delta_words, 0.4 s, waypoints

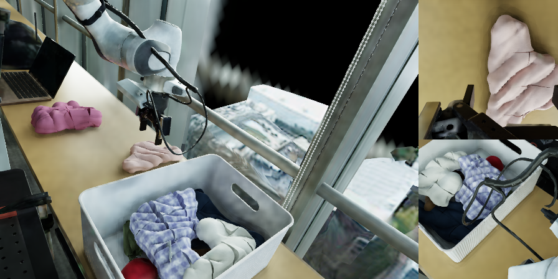R -93 443 735, -2 100 -2, -67 0 74, 88. Camera 554, 11 48 87, 97 -22 0

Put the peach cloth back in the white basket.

R down 80 away 4 tipaway 1 ccw 4 tipright 1 close 1
